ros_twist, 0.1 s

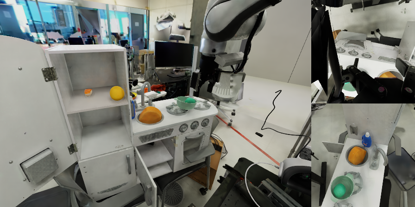R 524 -97 198, 6 -4 -100, 11 99 -3, 82. Camera 216 425 426, 69 -58 -43, -64 -77 0

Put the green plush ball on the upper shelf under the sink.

twist: {linear: {x: 0.123, y: -0.088, z: -0.002}, angular: {x: -0.01, y: -0.06, z: -0.24}}
gripper: {position: 0.076}
